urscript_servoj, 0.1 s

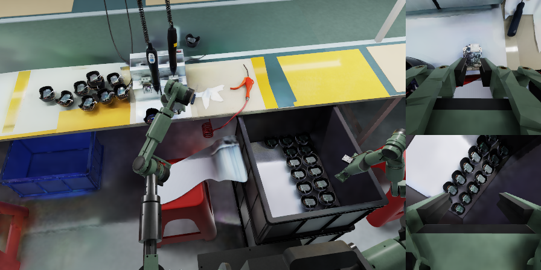R joints 137 -51 -80 -117 63 142 1, 408 -443 -56, 29 2 -96, 62 -76 17, 75. L joints -2 79 -44 -36 -51 91 -27, 784 291 37, 39 -3 -92, -9 -100 0, 23. Camera -103 277 1127, 55 -8 -83, -14 -99 0
servoj([2.3907, -0.8983, -1.3907, -2.0484, 1.0915, 2.4804, 0.0207]) # right
rq_move(0) # right
servoj([-0.0408, 1.3746, -0.7737, -0.6255, -0.8961, 1.5798, -0.4764]) # left
rq_move(177) # left

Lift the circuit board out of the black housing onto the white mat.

servoj([-0.0372, 1.3727, -0.7750, -0.6314, -0.8958, 1.5794, -0.4774]) # left
rq_move(107) # left
